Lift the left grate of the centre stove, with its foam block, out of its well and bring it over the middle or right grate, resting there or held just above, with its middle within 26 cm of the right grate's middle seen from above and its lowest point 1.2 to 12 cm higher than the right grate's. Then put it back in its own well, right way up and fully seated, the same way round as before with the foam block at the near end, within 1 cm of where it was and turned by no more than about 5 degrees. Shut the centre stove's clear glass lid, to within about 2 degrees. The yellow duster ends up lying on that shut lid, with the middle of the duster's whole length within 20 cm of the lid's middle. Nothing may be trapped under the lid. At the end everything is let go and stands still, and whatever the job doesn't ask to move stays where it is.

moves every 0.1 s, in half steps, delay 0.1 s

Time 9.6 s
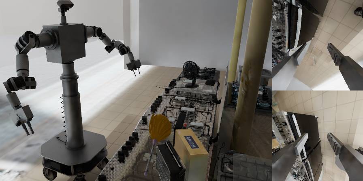C520 R348676557540589478422546543042e301625634 L508681873533594502406533495043e442602920 E500539

B519507488
B519507488
B519507488
B519507488
B519507488
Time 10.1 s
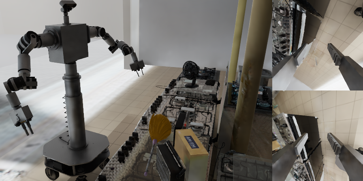C520 R347676556539589477423546545042e303625635 L517681866533594501406533498043e453602916 E500539

B519507488
B519507488
B519507488
B519507488
B519507488
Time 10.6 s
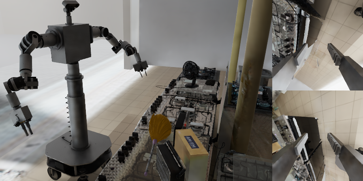C520 R347676555538589476425546548042e305625635 L526681860533594500406533500043e463602912 E500539

B519507488
B519507488
B519507488
B519507488
B519507488
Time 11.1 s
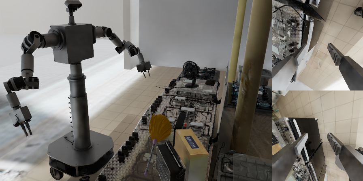C520 R346676554538589474426546550042e307625635 L534681854533594499406533503043e473602907 E500539

B519507488
B519507488
B519507488
B519507489
B519507489
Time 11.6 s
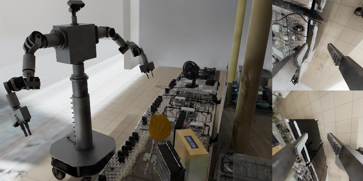C520 R346676553537589473428546552042e309625635 L542681848533594498406533506043e483602902 E500539

B519507488
B519507488
B519507488
B519507488
B518507488
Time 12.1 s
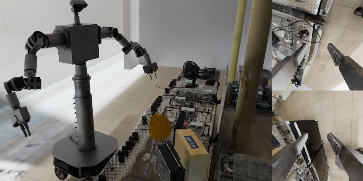C520 R346676552536589472429546554042e311625635 L549681842533594498406533508043e491602898 E500539

B518507488
B518507488
B519508488
B519508488
B519508488
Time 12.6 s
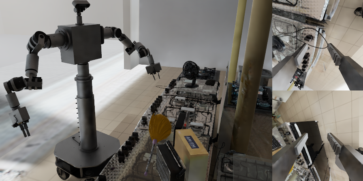C520 R345676551535589471431546556042e313625635 L558681834533594497406533511043e501602892 E500539

B519507488
B519507488
B519507488
B519507489
B519507488
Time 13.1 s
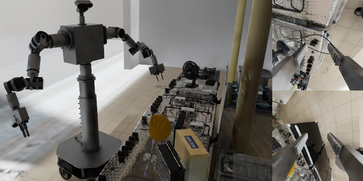C520 R345676551535589470432546558042e315625635 L564681828533594496407533513043e510602887 E500539

B519507488
B519507488
B519506488
B519506488
B519506488
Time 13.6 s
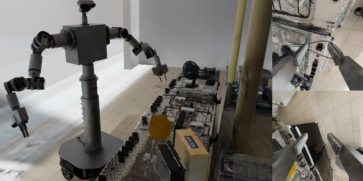C520 R344676550534589469434546560042e317625635 L572681821533594495407533516043e519602882 E500539

B519506488
B519506488
B519505488
B519505488
B519505488
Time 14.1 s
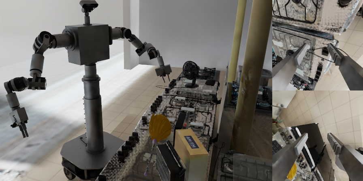C520 R344676550533589468436546561042e319625636 L579681814533594494408533519043e528602876 E500539

B519505489
B520505489
B520505488
B520505488
B520505488
